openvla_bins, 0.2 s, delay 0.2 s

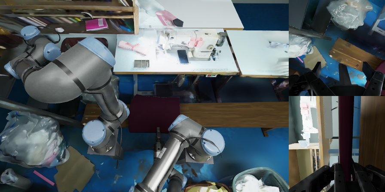R 109 263 1205, 3 -89 46, -1 46 89, 17. L -535 -153 974, -2 46 89, 90 -38 21, 88. Camera 1011, 1 -46 -89

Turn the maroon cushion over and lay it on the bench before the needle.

135 127 141 128 128 128 1 128 128 128 128 128 128 255
